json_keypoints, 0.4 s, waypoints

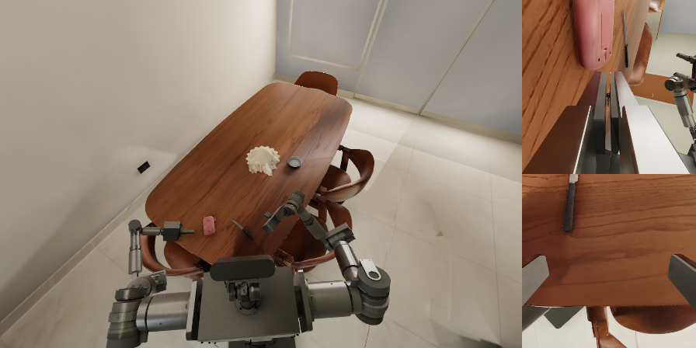R 430 -97 179, 26 29 -92, 74 -67 0, 79. L 462 370 65, 7 -93 -36, 10 -35 93, 2. Camera -106 -49 1295, 62 -2 -78, -6 -100 -3
{"right": {"points": [399.2, -131.9, 289.8, 393.5, -64.0, 179.3, 467.2, -130.4, 179.2]}, "left": {"points": [453.0, 481.5, 107.7, 463.0, 365.9, 75.1, 460.8, 373.5, 54.9]}}

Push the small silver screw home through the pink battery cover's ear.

{"right": {"points": [397.1, -129.6, 287.8, 390.5, -61.8, 177.1, 465.5, -128.0, 177.3]}, "left": {"points": [453.7, 481.6, 107.7, 455.3, 366.6, 71.8, 468.6, 372.8, 58.2]}}
